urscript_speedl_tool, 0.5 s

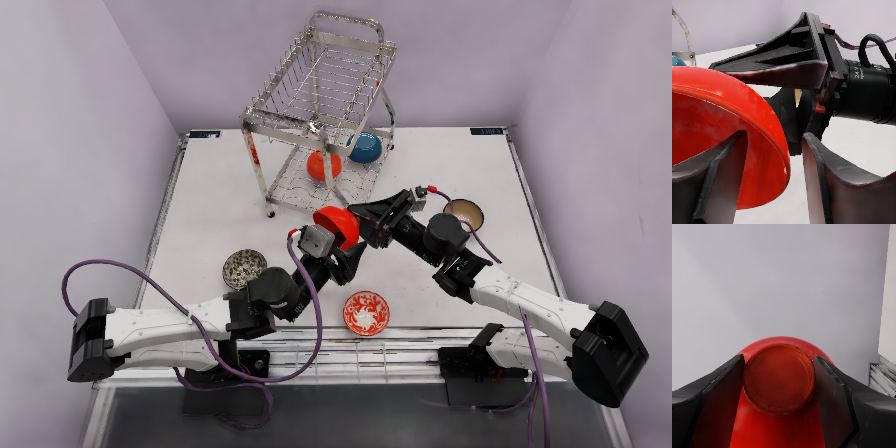R 20 650 416, -77 -2 64, -2 100 1, 49. L 14 638 349, 63 -11 77, 76 -16 -64, 40. Camera 949, -2 86 52, 100 3 0

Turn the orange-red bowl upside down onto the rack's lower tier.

speedl(in_tool([0.082, 0.018, -0.023, -0.01, -0.26, -0.33]), a=5) # right
rq_move(141) # right
speedl(in_tool([0.017, -0.026, -0.101, 0.03, 0.00, -0.06]), a=5) # left
rq_move(136) # left
